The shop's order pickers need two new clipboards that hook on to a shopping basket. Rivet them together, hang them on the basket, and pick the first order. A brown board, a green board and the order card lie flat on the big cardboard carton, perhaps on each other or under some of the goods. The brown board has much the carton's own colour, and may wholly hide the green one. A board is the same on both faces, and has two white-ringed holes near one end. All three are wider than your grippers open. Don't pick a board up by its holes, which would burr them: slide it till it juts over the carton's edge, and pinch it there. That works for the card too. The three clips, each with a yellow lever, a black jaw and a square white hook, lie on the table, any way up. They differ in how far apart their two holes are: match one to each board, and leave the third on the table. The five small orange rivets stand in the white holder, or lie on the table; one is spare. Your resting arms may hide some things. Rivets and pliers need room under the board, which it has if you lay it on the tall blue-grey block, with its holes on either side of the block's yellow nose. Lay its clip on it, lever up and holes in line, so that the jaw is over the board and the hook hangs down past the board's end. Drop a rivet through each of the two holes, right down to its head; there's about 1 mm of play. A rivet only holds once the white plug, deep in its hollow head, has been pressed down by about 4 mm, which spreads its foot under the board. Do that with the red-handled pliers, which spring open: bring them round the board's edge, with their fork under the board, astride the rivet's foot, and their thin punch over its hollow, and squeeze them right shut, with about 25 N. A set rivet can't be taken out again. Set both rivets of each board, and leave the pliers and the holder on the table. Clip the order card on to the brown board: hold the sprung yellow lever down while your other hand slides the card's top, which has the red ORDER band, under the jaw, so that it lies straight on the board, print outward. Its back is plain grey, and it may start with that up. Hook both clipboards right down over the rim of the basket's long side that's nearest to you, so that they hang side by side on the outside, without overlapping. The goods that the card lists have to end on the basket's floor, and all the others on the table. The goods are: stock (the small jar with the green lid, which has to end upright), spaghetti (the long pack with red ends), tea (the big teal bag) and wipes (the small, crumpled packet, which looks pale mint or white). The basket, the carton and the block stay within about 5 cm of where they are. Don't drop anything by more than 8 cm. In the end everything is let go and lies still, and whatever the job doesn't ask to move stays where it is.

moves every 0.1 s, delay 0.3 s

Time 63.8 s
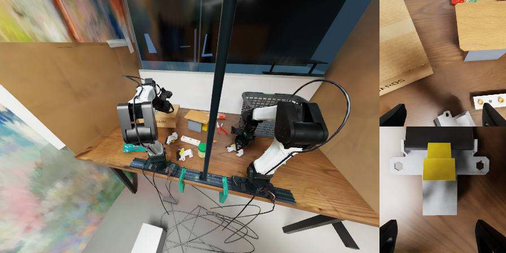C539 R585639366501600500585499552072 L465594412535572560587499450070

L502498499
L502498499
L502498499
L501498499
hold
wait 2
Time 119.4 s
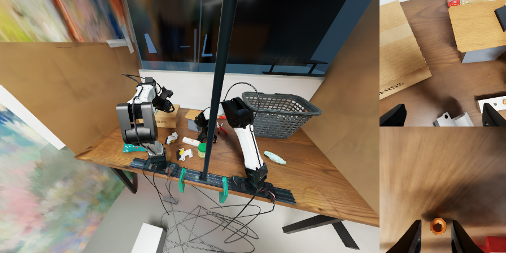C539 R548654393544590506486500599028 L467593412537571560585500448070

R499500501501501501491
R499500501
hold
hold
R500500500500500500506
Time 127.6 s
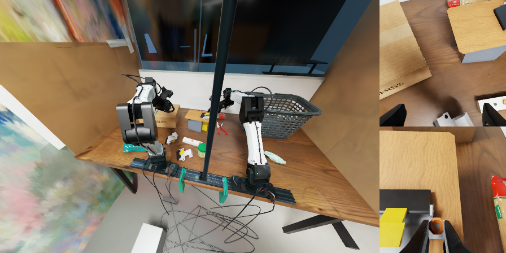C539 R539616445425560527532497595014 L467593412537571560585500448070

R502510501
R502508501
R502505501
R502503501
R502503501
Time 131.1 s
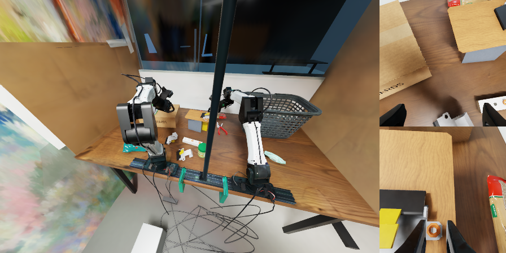C539 R540614447426561529532494594020 L467593412537571560585500448070

R524502464494519499540
R526510465492521499528
R524509470493520499508
R524509471493522499500
R525511470493524499500
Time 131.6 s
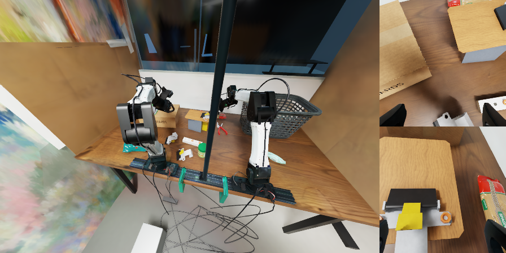C539 R544610438431560541542488590094 L467593412537571560585500448070

R521507477494520500500
R522509479494521499500
R524512479494524499500
R526517475493527499500
R526518476493529499500
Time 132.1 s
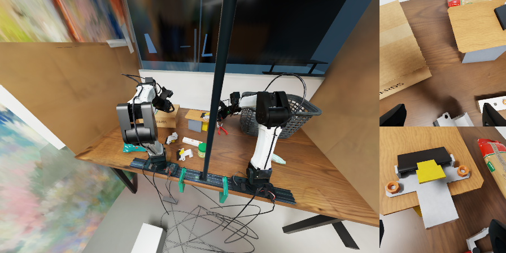C539 R550618428443565549561494579098 L467593412537571560585500448070

R525519479493529498500
R524520481492530498500
R523520485493530498500
R521519487494529498500
R515510491496522499500
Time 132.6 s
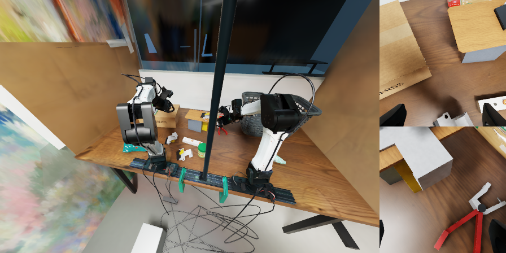C539 R559628420461572557582499558098 L467593412537571560585500448070

R514508495497521499500
R513508498498519499500
R512512498497519498500
R510512496497514499500
R508513496497513499500
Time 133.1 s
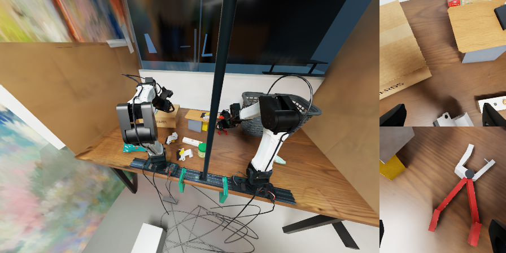C539 R564635418478578559594501533098 L467593412537571560585500448070

R508510498498511499500
R507511499498511499500
R507509500498511499500
R506506502499510499500
R505504503500510499500
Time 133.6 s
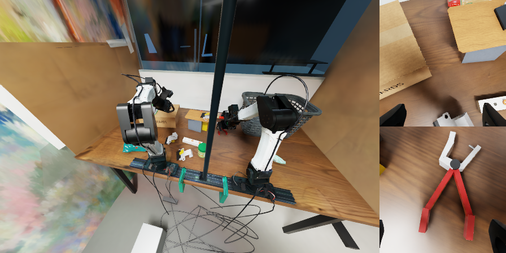C539 R567639418488581558598500519098 L467593412537571560585500448070

R504501504501509499500
R503496505502507499500
R502493506503505500500
R501492506503503500500
R500493505503503500500
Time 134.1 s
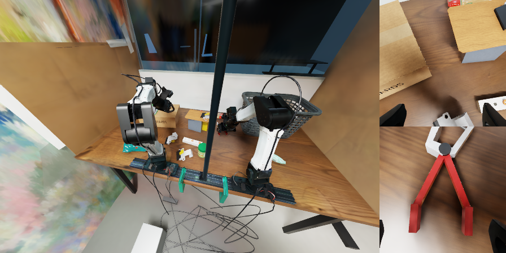C539 R569644417495584555600500510098 L467593412537571560585500448070

R500493504503503500500
R500493504503503500500
R500493504503502499500
R500494503
R500494502
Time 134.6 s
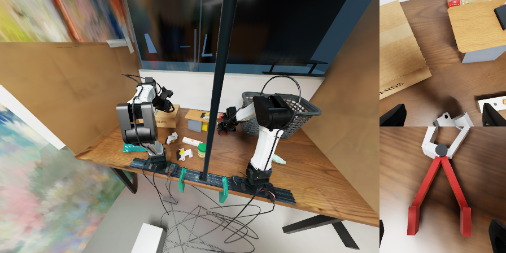C539 R570644418496583555600500508098 L467593412537571560585500448070

R500495502
R500495501
R499495501
R499495501
R499496501
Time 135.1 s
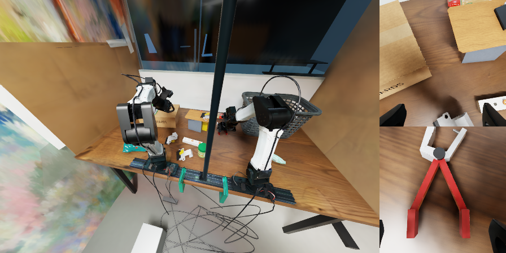C539 R570644418498583556600499506098 L467593412537571560585500448070

R500497501
hold
hold
hold
R500509500499500500500
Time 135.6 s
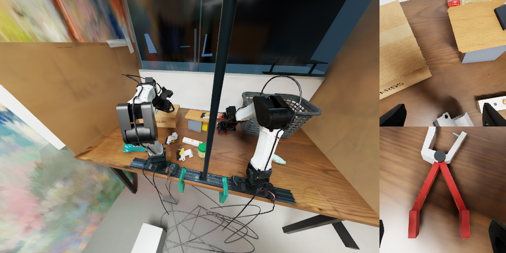C539 R570643419497582557600499506098 L467593412537571560585500448070

R501516501498500500500
R501523499496500500500
R501527496494500500500
R502528496494500500500
R501525498496500500500
R501524498496500500500
R502525497495500500500
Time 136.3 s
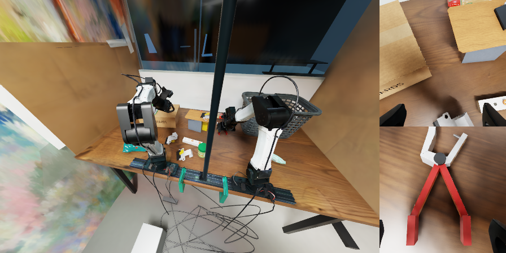C539 R570645420497582558600499506098 L467593412537571560585500448070

R502523495495500500500
R501520498497500500500
R501518501
R502519499497500500500
R502519498497500500500
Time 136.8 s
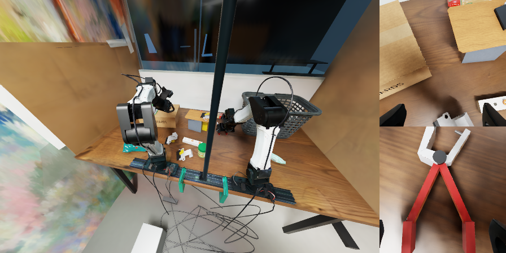C539 R569648421497581558600499506098 L467593412537571560585500448070

R502516497497500500500
R502517494496500500500
R502518493495500500500
R502518493495500500500
R502515494496500500500
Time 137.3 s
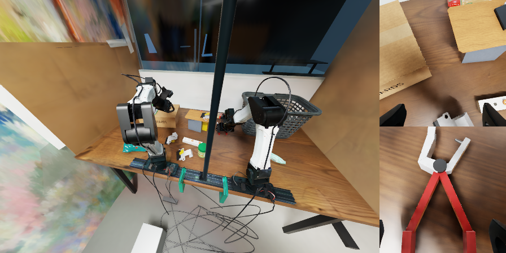C539 R569648423497580561600499506098 L467593412537571560585500448070

R501509495
R500505496
R500504497
R500504497
R500504497
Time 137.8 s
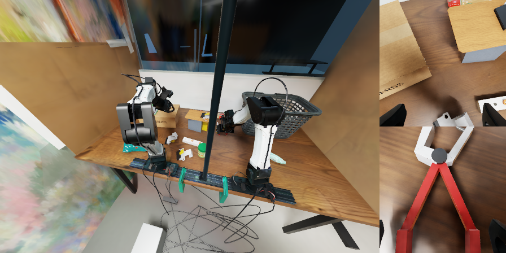C539 R569651422497581558600499506098 L467593412537571560585500448070

R500503497
R501502497
R501502498
hold
hold
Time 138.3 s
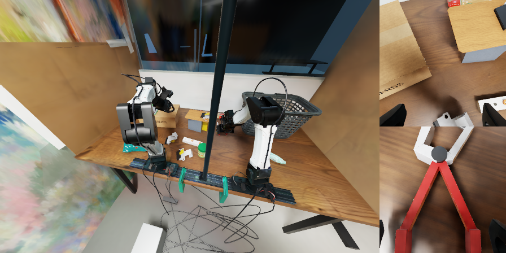C539 R569652422497582558600499506098 L467593411537571560585500448070

hold
R500500499499500500469
R500500499499500500469
R500500500500500500486
hold
hold
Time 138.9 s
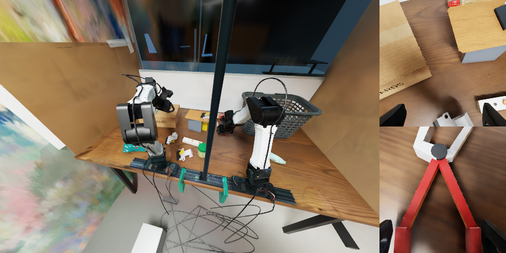C539 R570652422497582557600499506075 L467593411537571560585500448070

hold
R500490500 L515504503
R500480500 L529508505500502499500
R500470501 L536513505
R501463506505498497500 L535517504497499499500
R501457514510495495500 L535517505497498500500
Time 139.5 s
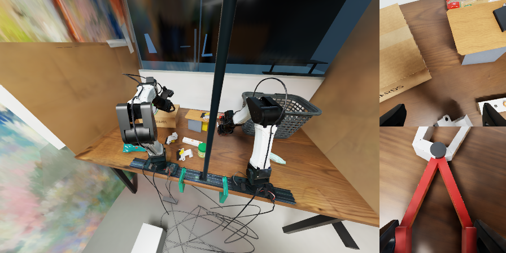C539 R570652421498583556600499506069 L469592413538570560584501446070

R502454518513494493500 L533519505496498500500
R504458518514492490500 L533521507495497500500
R506464517514491487500 L533523508495497501500
R507469515513491486500 L532523507495497501500
R508474510512491485500 L532523507496497501500
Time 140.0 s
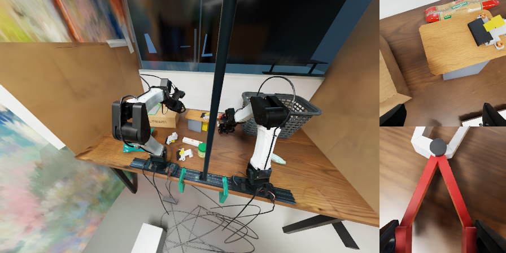C539 R570647419498583555599495511069 L487595415543568559580502440070

R509477507512490485500 L533522508496498501500
R509478506511491485500 L532522507496498502500
R508478506511491485500 L533521508497498502500
R508476507512491484500 L535516510499498501500
R508477506512491485500 L535513511499498501500
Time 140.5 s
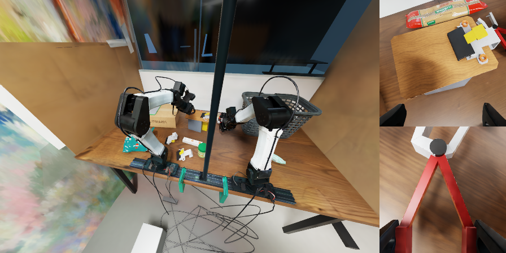C539 R572642422502576565595479521069 L504601418546569556577500436070

R509477506511491484500 L536510512500499501500
R509477506511490484500 L539504514
R510477506511491485500 L538502514502499499500
R512476506512490483500 L524500512
R513475506513489481500 L511497510502497500500
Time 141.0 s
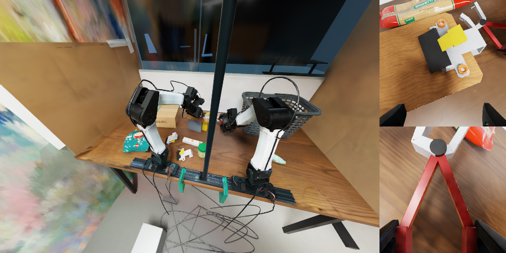C539 R573640424505568573587461530069 L519610420547572551574499433070

R512474506514488480500 L504494508502497500500
R512475506514487479500 L504492508503497499500
R511475506514486479500 L504494507502498499500
R510477505513486479500 L503495506
R508480504512485479500 L503496505
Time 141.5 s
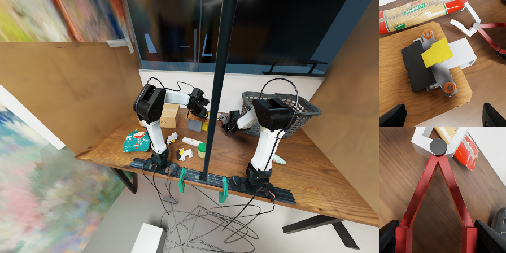C539 R576636426506555583572440535069 L526611421547572551574499433070

R507482504511485479500 L502498503
R507485504511484479500 L501498502
R506488504511484478500
R506491503510484478500
R504492503509484478500
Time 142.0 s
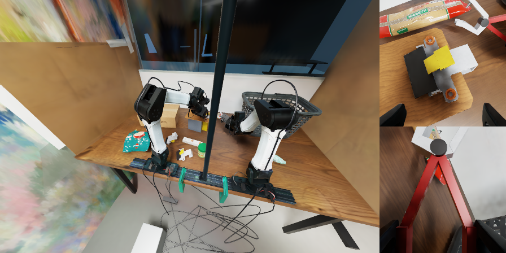C539 R580629428503538592548418532069 L527610423547571553575499434070

R504490503510484479500
R503489503511484479500
R503490502511484479500
R503490502510483479500
R503489502510483479500
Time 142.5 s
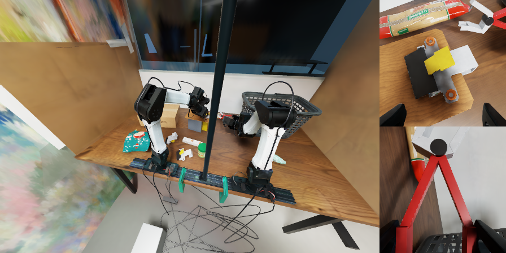C539 R584625430495524597519405525069 L527610423547571553575499434070

R502486504512484480500
R499485505511487485500
R495485507509490489500
R493483509508492491500
R493481511508494493500
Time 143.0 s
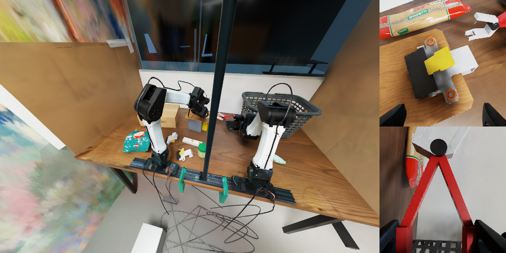C539 R587624429482517597492402516069 L527610423547571553575499434070

R493482512508495493500
R494484510507496495500
R496485509506497496500
R497485508506498498500
R497485508505498499500
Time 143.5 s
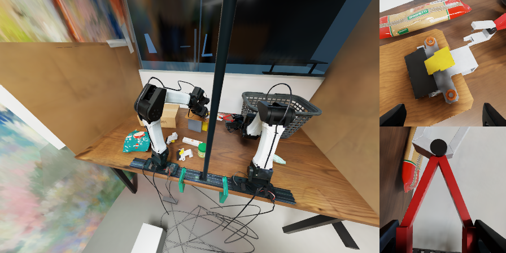C539 R585624430476515596482402511069 L527610423547571553575499434070

R497486508505498499500
R497486508505498499500
R498489506504499499500
R498494503
R498497501
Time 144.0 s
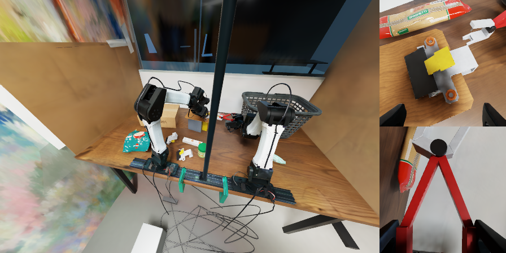C539 R585622431475513596480402508069 L527610423547571553575499434070

R498498501
hold
hold
hold
hold
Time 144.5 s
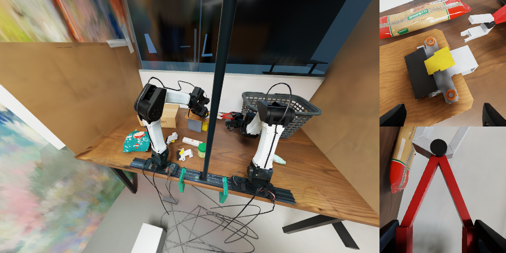C539 R584620432474511596479402506069 L527610423547571553575499434070

hold
R490502498
R481504496500502500500
R479507494
R489509494498507500500
R498508496498510500500
R498506498498509501500
R497507498498507501500
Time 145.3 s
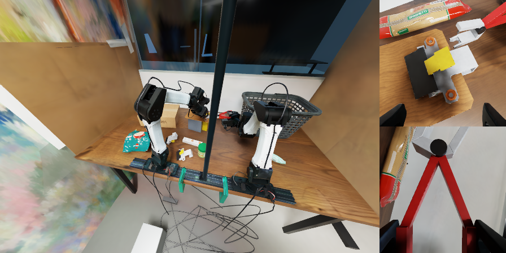C539 R576618433472507596478402501069 L527610423547571553575499434070

R499507497497506501500
R499507497497505502500
R499506497497504502500
R498505498497504502500
R497504498498503502500
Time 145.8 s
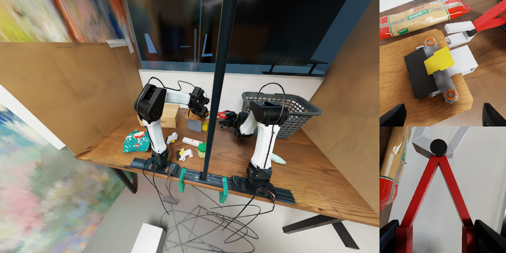C539 R573618434477507597477403501069 L527610423547571553575499434070

R499505499497504502500
R501505499497505502500
R502505499497505502500
R504504499497504502500
R506503499498504502500
